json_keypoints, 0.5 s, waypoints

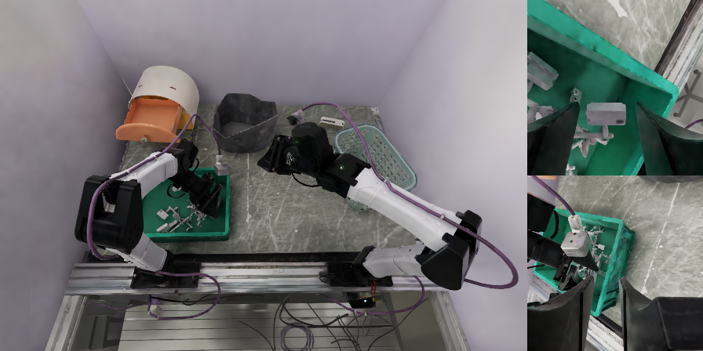R 272 2 261, 62 59 -51, 29 -78 -55, 29. L 201 170 81, -16 -63 -76, -71 -46 53, 62. Camera -125 37 852, 51 -4 -86, -1 -100 4
{"right": {"points": [197.2, -69.1, 322.6, 264.9, 21.1, 275.0, 279.1, -17.4, 247.6]}, "left": {"points": [220.3, 246.1, 172.0, 172.0, 151.6, 102.8, 230.2, 188.8, 59.4]}}

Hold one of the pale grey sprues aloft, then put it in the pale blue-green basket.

{"right": {"points": [196.8, -69.0, 322.9, 264.3, 21.7, 275.5, 278.7, -17.3, 247.8]}, "left": {"points": [222.6, 246.0, 173.1, 175.5, 150.7, 104.0, 233.3, 188.5, 60.6]}}
